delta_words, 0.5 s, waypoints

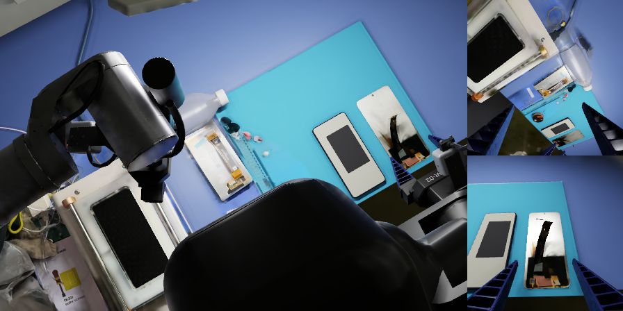R 326 1124 193, -41 57 71, 87 1 50, 81. L -107 941 159, 0 100 0, 4 0 100, 100. Camera 1163, 0 99 16, 100 0 0

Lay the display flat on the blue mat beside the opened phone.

R right 15 up 58 near 24 tipaway 0 open 1 L right 0 tipaway 0 open 1
